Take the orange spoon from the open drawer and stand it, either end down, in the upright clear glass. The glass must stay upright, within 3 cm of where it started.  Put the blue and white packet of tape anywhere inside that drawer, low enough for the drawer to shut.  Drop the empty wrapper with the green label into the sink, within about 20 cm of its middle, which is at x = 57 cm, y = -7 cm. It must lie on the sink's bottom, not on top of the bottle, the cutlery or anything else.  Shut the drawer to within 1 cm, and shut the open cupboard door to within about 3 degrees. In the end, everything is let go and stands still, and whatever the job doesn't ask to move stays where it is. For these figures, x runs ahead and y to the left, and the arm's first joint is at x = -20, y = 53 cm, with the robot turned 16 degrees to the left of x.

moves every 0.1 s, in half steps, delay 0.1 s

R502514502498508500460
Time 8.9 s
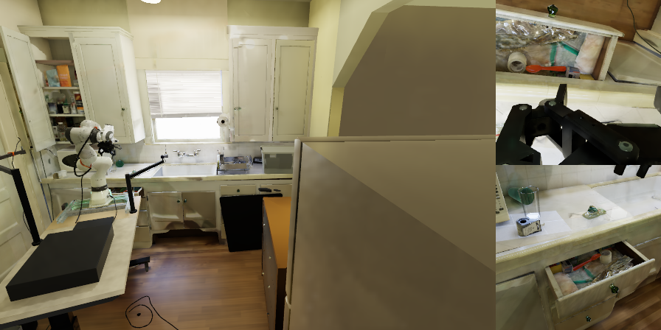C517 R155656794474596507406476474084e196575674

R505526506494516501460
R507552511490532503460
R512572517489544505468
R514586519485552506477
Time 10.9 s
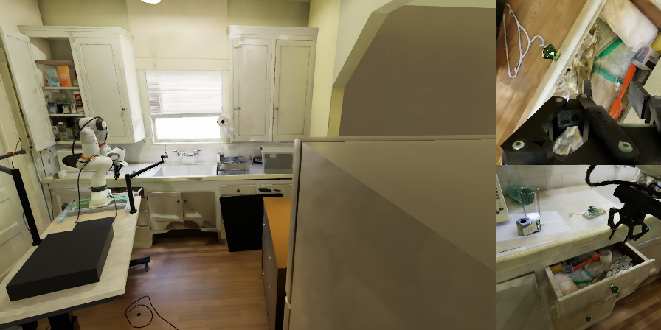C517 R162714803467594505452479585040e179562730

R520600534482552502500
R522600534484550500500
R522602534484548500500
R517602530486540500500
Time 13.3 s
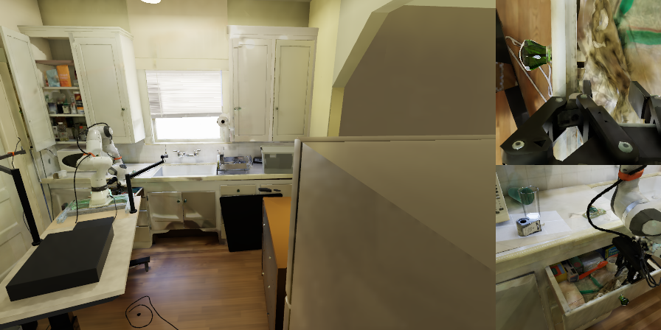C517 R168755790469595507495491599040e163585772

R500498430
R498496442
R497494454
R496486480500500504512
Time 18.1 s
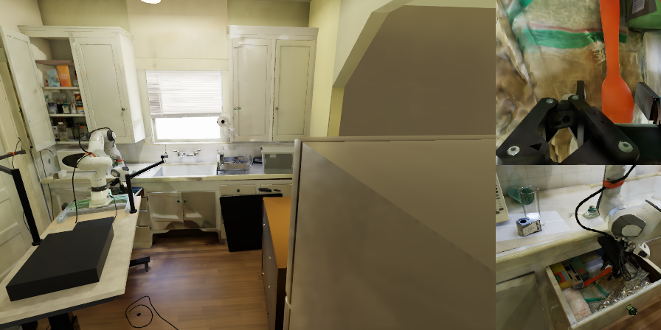C517 R164765812468594511495487599052e162597782

R492500505504498502460
R492500505504498502460
R492500503504498502460
R494500503504498502468
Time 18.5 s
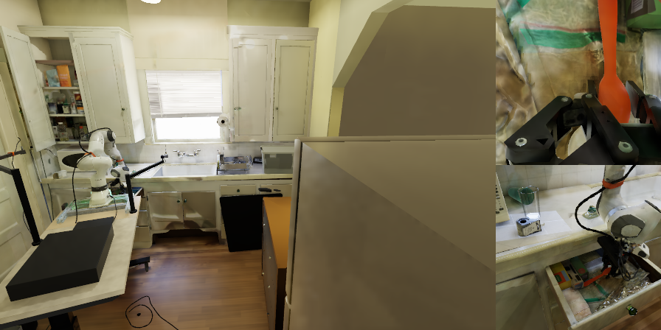C517 R164766812468594511495486599031e162598782

R496500500504498502470
R500500500502500500470
R502500500502500500470
hold
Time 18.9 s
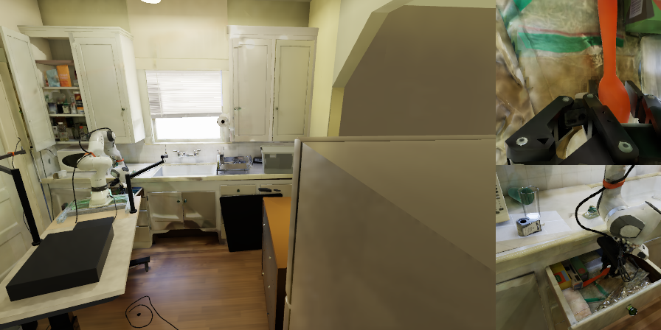C517 R163766812467594513495485599030e162598782

hold
hold
hold
R501482494
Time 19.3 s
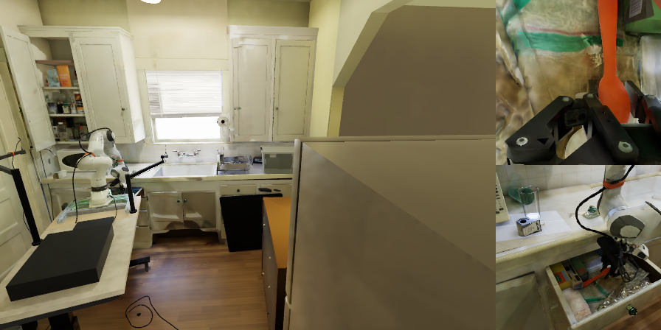C517 R163766813467594513495484599030e161597781

R499464488
R494426481502500500490
R489388475506500501490
R485348477516500500490
R486324481524500501490
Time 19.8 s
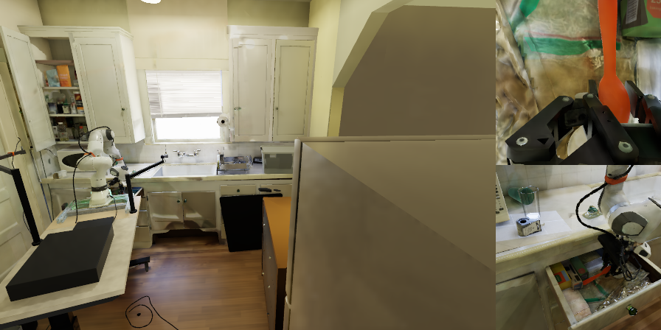C517 R162758811467593515495482598030e162590775

R488356483520500502490
R487354487522500502490
R489352493522500502490
R485344512524500499490
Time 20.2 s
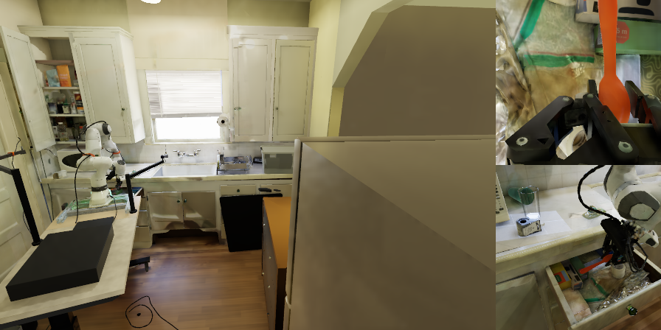C517 R160741811466591524495472596030e165577762

R481336528524500499490
R475340547522500500490
R472348557518498498490
R476366561515494494490
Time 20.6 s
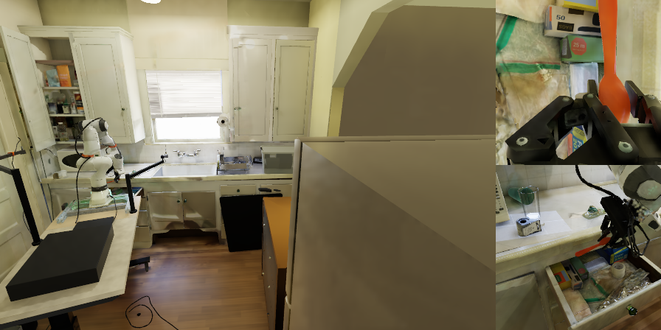C517 R157720818465587535495461592030e170567746

R481384562515492488490
R491406561514486482490
R499420563515482476490
R507438564517478470490
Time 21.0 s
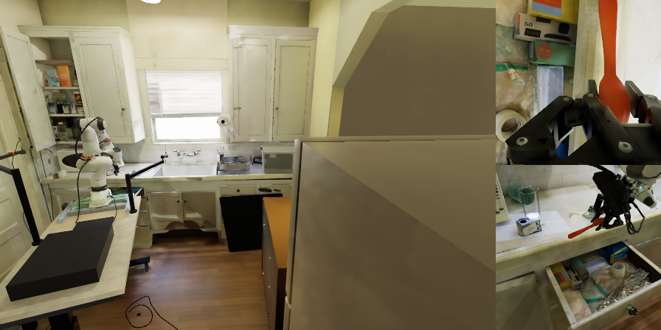C517 R153705827466586539486455588030e173563735

R511450561516474466490
R511456561518472464490
R509458563520470462490
R503458568522468461490
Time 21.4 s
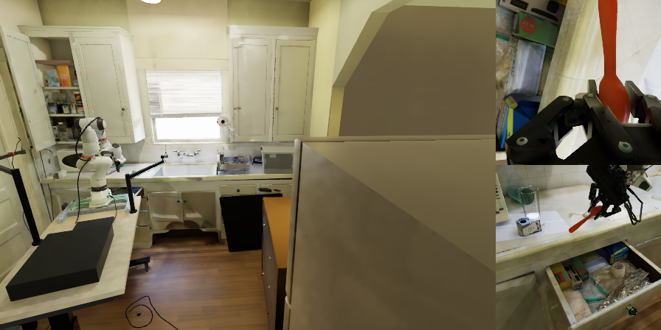C517 R155698836475587541463452579030e173563734

R500460572522466461490
R494458577524466461490
R491458579524466463490
R483454580526466463490
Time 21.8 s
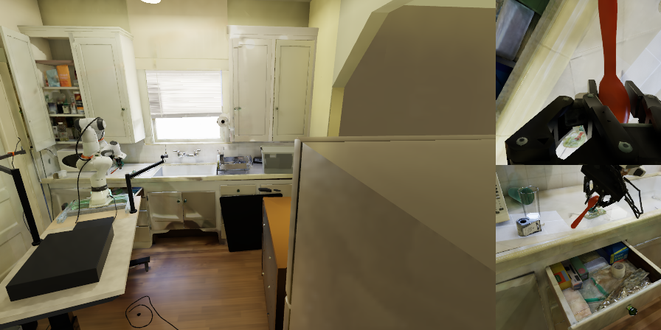C517 R155693843481587546442453567030e172563735

R477452581526464465490
R469448580528464465490
R463446581529464467490
R454442577531464468490
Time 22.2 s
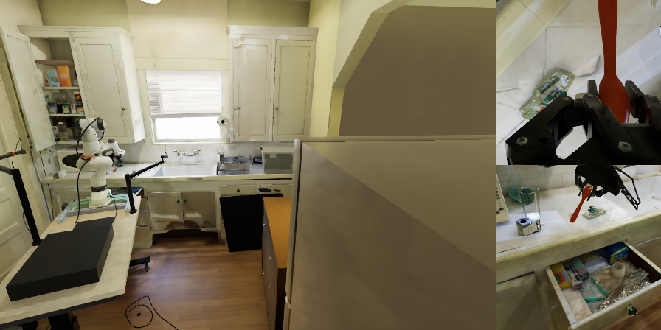C517 R153687853487584553423458548030e171564737

R450440576531462468490
R446438574533462468490
R442436575533460468490
R437436569533460470490
